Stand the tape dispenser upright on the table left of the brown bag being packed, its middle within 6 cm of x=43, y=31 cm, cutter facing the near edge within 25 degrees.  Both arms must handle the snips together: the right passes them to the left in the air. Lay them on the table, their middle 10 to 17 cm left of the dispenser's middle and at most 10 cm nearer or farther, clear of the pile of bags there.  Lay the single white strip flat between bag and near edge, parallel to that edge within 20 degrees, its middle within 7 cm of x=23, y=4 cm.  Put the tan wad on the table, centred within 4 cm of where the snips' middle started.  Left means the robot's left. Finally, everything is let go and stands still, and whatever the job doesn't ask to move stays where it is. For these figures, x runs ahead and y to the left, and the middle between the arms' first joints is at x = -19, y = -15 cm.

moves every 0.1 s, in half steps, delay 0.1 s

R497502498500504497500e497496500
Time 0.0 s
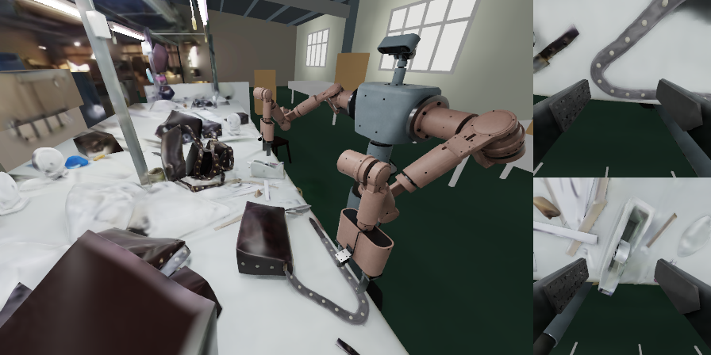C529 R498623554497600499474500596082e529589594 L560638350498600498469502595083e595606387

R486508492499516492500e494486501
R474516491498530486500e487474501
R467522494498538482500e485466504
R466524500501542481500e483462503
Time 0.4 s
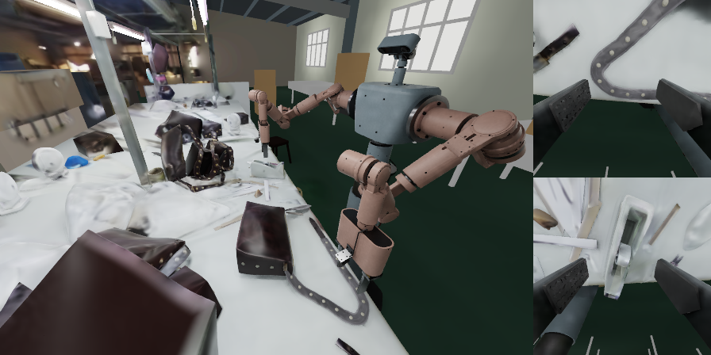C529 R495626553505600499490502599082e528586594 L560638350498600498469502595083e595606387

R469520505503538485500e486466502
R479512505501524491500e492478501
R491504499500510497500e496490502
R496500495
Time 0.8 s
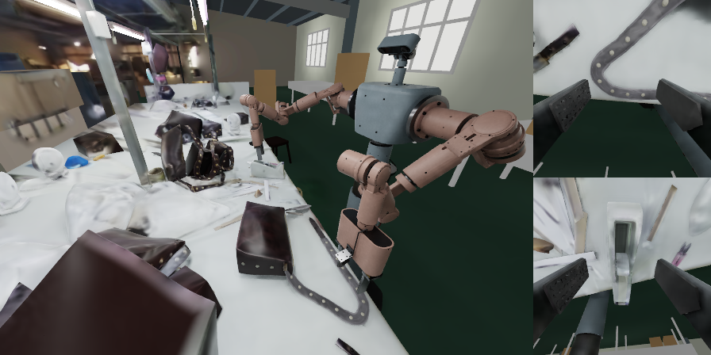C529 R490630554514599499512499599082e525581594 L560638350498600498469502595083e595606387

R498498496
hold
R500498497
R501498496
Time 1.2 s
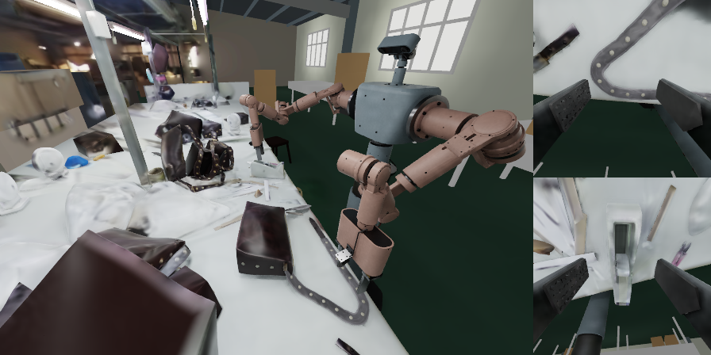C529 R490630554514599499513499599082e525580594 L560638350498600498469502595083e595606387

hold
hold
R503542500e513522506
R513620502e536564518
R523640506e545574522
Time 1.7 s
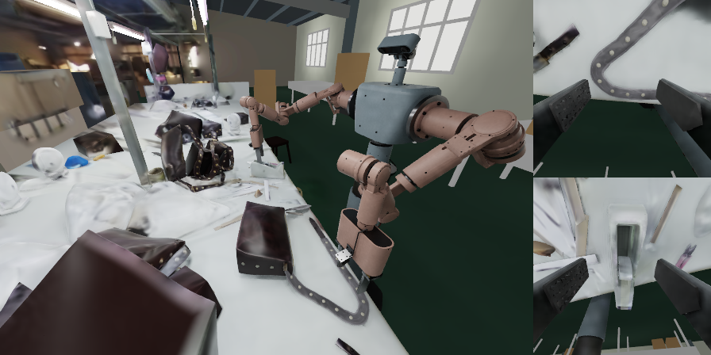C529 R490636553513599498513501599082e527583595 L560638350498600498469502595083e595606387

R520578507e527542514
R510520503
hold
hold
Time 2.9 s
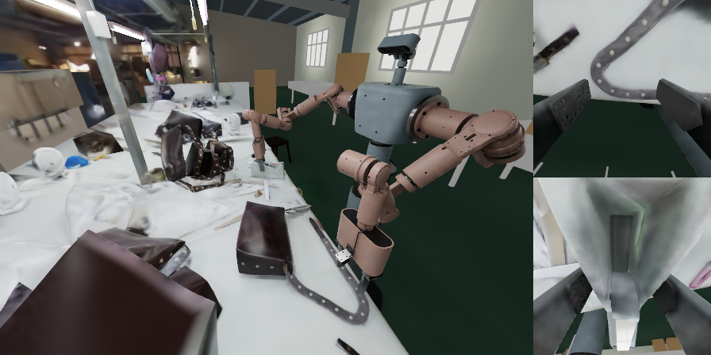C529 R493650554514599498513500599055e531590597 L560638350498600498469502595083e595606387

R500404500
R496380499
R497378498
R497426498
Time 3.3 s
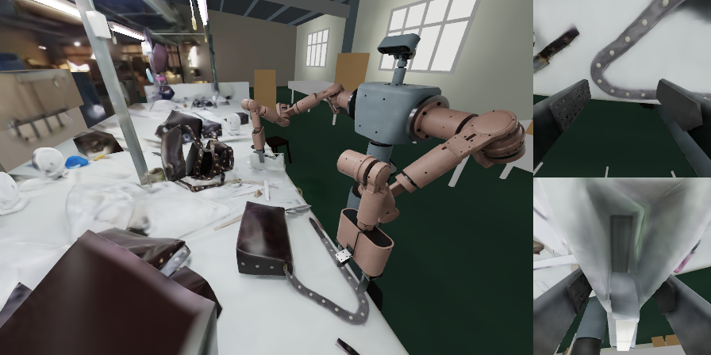C529 R493632554514599499514499599055e527584596 L560638350498600498469502595083e595606387

R497474498
hold
hold
hold
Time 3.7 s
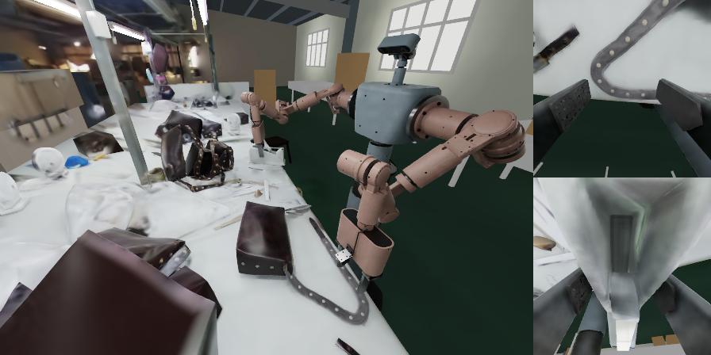C529 R492626555514599499514499599055e525579596 L560638350498600498469502595083e595605387

L487496501499504502500e498498499
L454486509497512510500e494494498
L409468524495524521500e487488498
L369450547494538530500e481480496
L342432577493548537500e475474497
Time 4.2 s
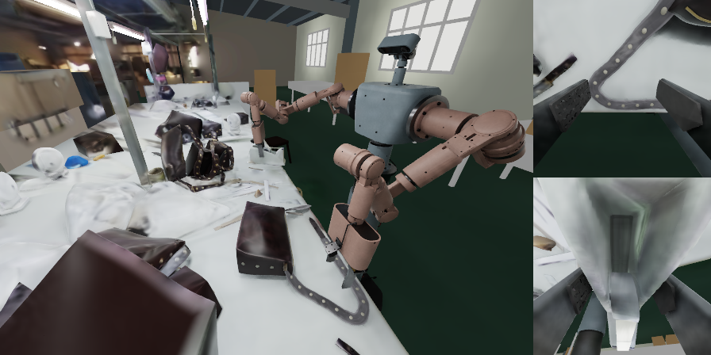C529 R492626555514599499514499599055e525579596 L548634354488599496481502598083e593604387

L333416615496554541500e472468498
L340406656498560540500e470464498
L365404694502566538500e470460498
L400408721507566532500e470460501
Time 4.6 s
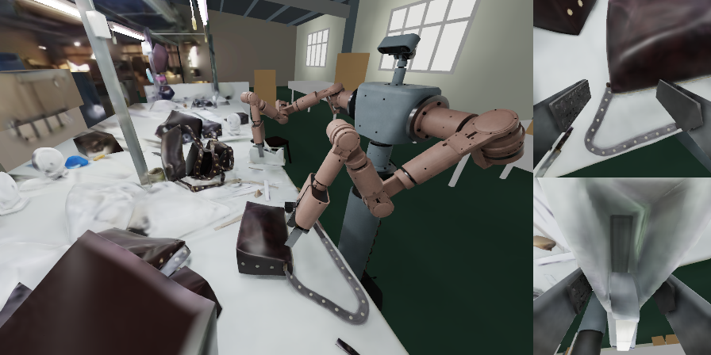C529 R493626555514599499514499599055e525579596 L514617380460591505521504598083e588597386

L441420735509564526500e470458501
L482436733509562519500e473460503
L517454715510556510500e477462505
L539470687510548503500e479466505
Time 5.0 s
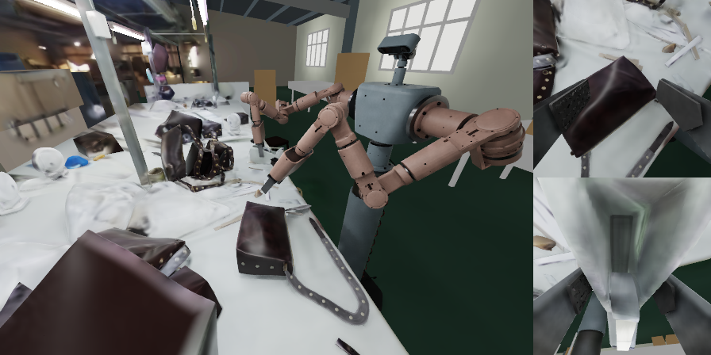C529 R493626554514599499514499599055e525579596 L504602428453583532561504579083e582590386

L548484650507540500500e485472504
L544494607506528499500e488480504
L529498562504516498500e493488503
L513498524501506498500e497494500
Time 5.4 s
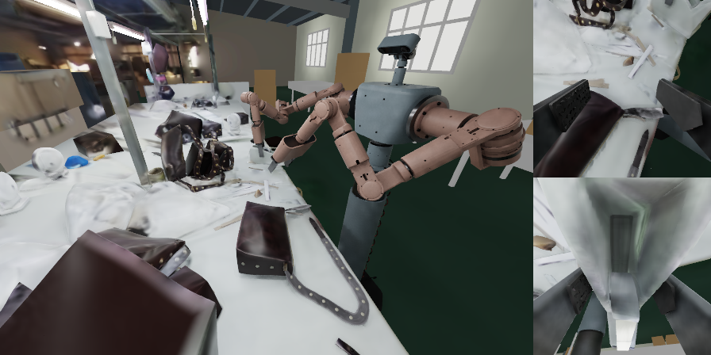C529 R492626554514599499514499599055e525579596 L512599456463580547579500562083e579585387

L502498504
hold
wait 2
R499500492500502500490e499500494
R493500468497510500490e495502477
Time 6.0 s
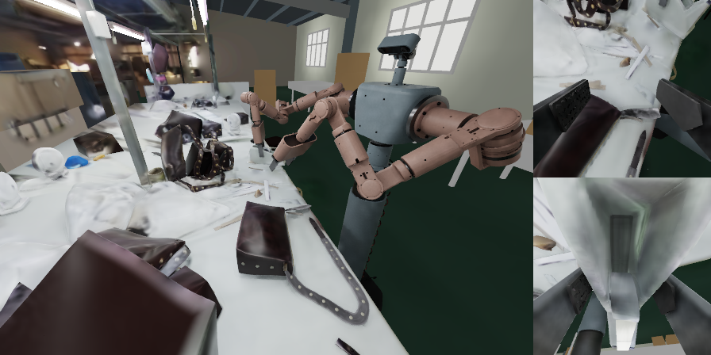C529 R492626554514599499515499599055e525579595 L513599457464580548580500561083e579584387

R486500436497518500490e491502450
R485498404496524502490e489500426
R486494375494530501490e489498404
R491492357496534499490e494492388
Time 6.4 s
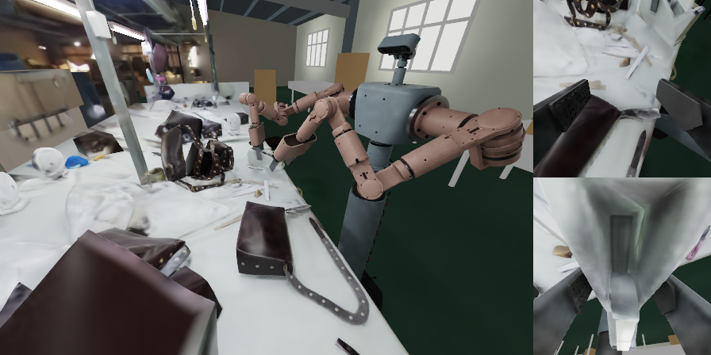C529 R490626540513599495530501595055e524579584 L513599457464580548580500561083e579584387

R502486342496536499490e499486377
R513482333496536499490e508480371
R527478330498536499490e518474368
R538476336500534497490e525468371
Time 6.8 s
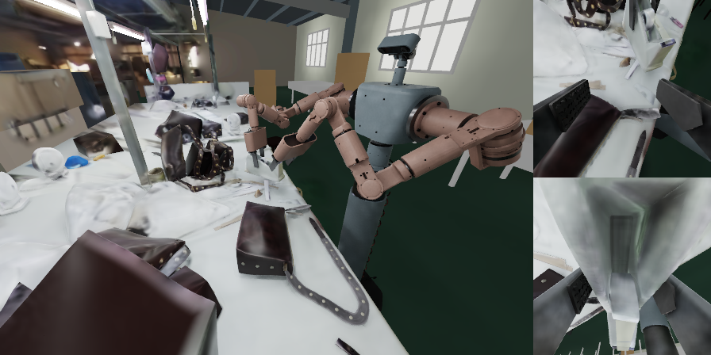C529 R490624513511599490554502584055e524577563 L513599457464580548580500561083e579584387

R547476347501530498490e532464378
R554476362504526498490e539464390
R556476380503522500490e541466404
R552480402502518501490e537474423
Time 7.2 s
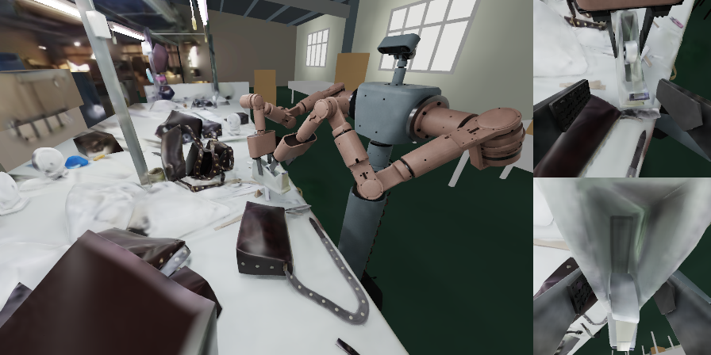C529 R499619480509599490575500566055e530570537 L513599457464580548580500561083e579584387

R543486430502512501490e531480446
R526492460502506501490e519486467
R512496484e508494486
R503498495
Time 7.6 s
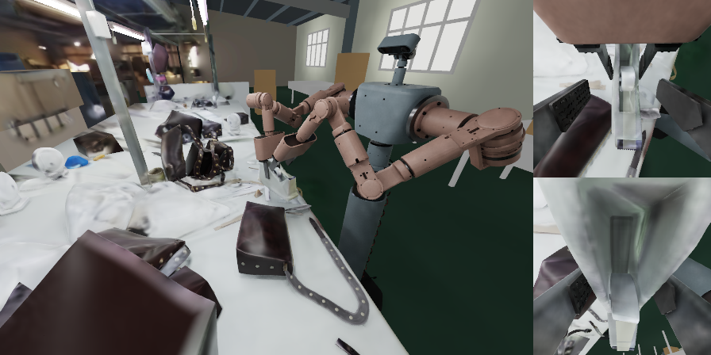C529 R507617468508599491580499560055e536567527 L513599457464580548580500561083e579584387

hold
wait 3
R498476496
R497450493
R497438493
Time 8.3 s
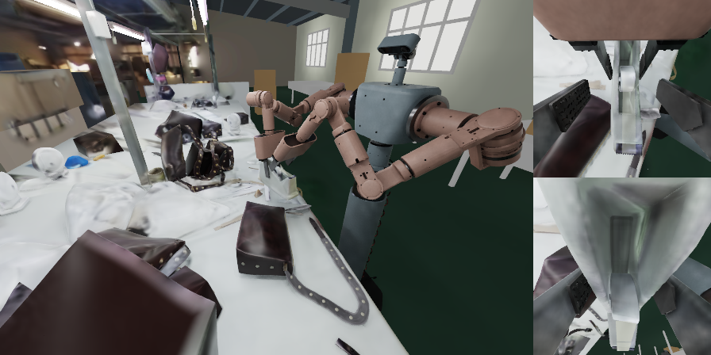C529 R507614467508599491580499560055e536564526 L513599457464580548580500561083e579584387

R497438493
R499438492
R499438492e497432498
R499462494e496456502
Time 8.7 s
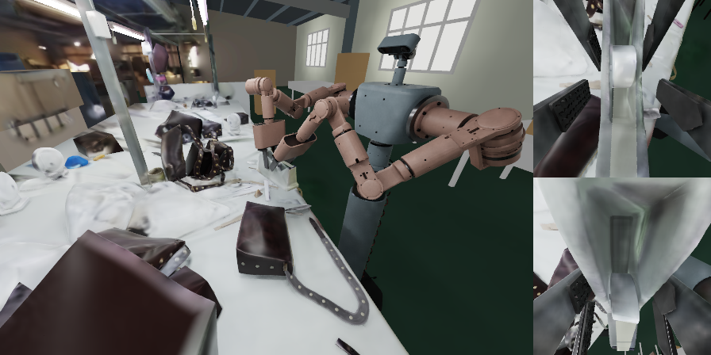C529 R506603466507599490581500559055e535554524 L513599457464580548580500561083e579584387

R496486499
hold
hold
hold
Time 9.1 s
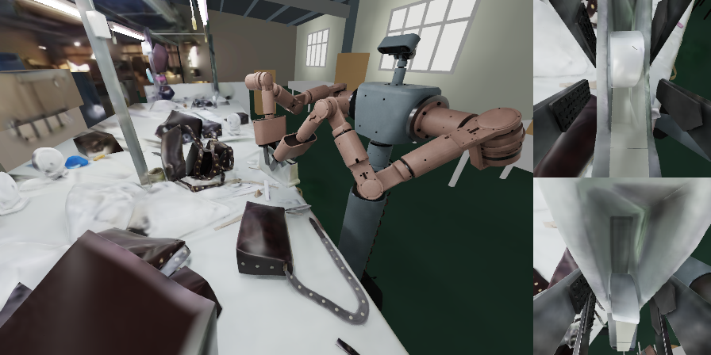C529 R507598465508599491580499560055e535549524 L513599457464580548580500561083e579584387

L500500500500500500460
L500500500500500500460
L500500500500500500460
L500502500500500500460
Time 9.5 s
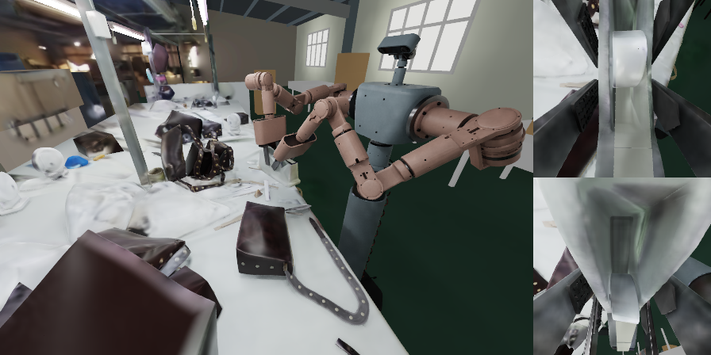C529 R507598465508599491580499560055e535549524 L512599457464580548579500561057e579584387

L500500500500500500460
L500500500500500500460
hold
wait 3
R500500500500502500528
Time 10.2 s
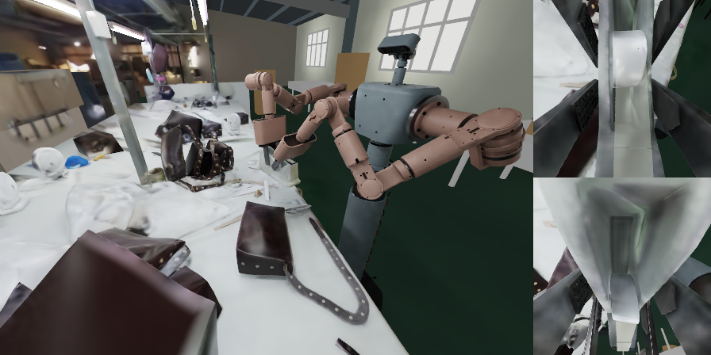C529 R507598465508599491580499560055e535549524 L512599457464580548579500561057e579584387

R500500500500502500528
R501500498498498499518
R502500501
hold
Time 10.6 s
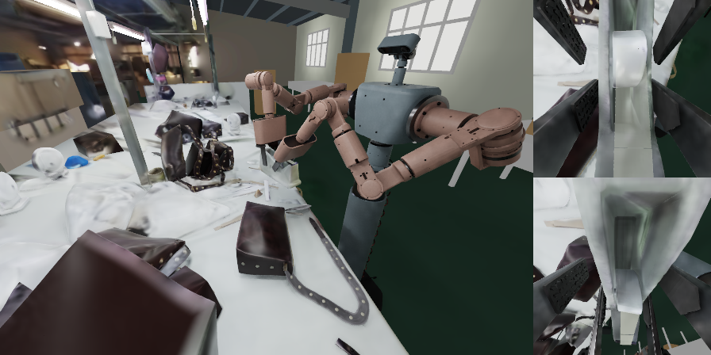C529 R507598465508599490580500560082e535548524 L513600457465581547580499560057e579584387

hold
R495472507
R491442513
R488426514
R490424515
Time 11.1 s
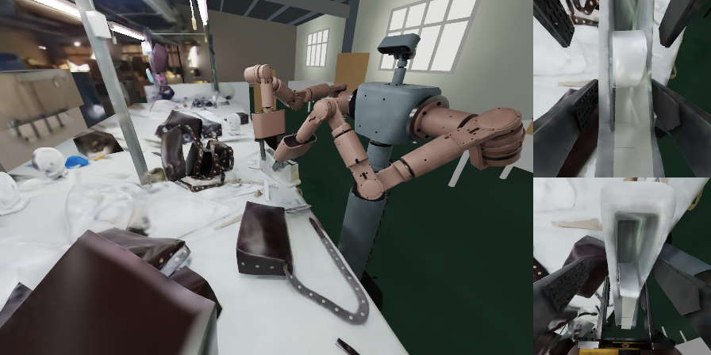C529 R505590466508599489580501560082e535543524 L513600457465581547580499560057e579584387

R492442511500500500461
R494462505500502500461
R496482502500502500483
R499494502500500500495
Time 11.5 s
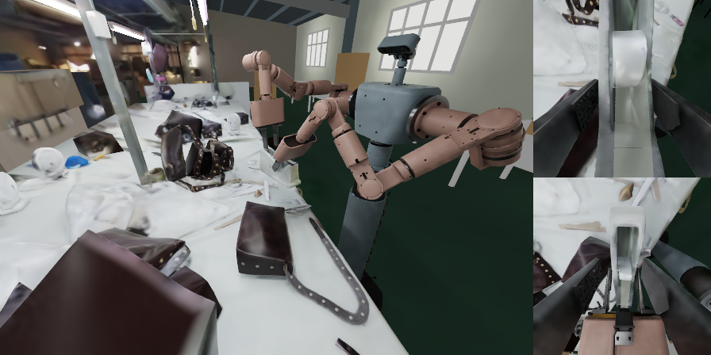C529 R504580468508599489580500559047e536532524 L513600457465581547580499560057e579584387

hold
hold
hold
L497504490500498500490e500500493
L486512461498490499490e502500470
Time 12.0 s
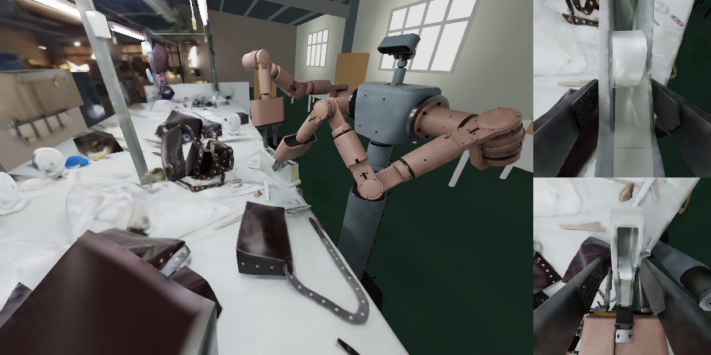C529 R504580468508599489580500559044e536531524 L513600457465581547580499561057e579584386

L471522420497478498490e507498439
L458532379495468497490e513496409
L455536343495462497490e523492384
L455536311497456498490e536486366
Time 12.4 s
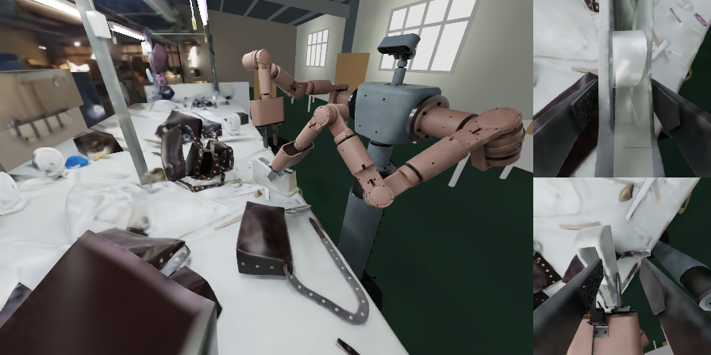C529 R504580468508599489580500560044e536531524 L508604444460582541570499571057e580584376

L462530287497450498490e550476354
L475524269496448499490e562464353
L490514262494448501490e575454357
L504504263496448502490e585446366
